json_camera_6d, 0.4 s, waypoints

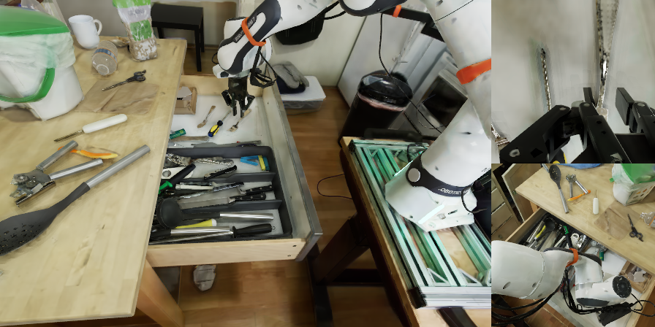R -29 -208 987, -1 74 68, 90 29 -31, 26. Camera 457, 7 -65 -75
{"arm": {"position": [-0.029, -0.208, 0.987], "rotation": [0.427, -0.610, 0.667, 0.904, 0.295, -0.310], "gripper": 0.026}}

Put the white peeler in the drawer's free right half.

{"arm": {"position": [-0.052, -0.268, 0.865], "rotation": [0.499, -0.529, 0.687, 0.863, 0.379, -0.335], "gripper": 0.039}}
